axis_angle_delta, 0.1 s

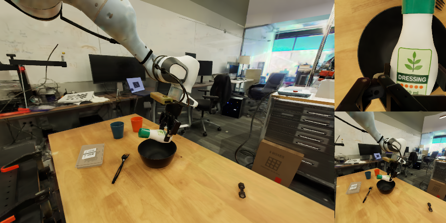R 626 -70 110, -35 10 -93, 26 97 0, 60. Camera 281 -483 407, 63 71 -32, 75 -66 1

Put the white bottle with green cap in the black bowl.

position: -0.1 -0.1 -0.4; rotation: 0.07 1.00 -0.05 0.4; gripper: 2.0
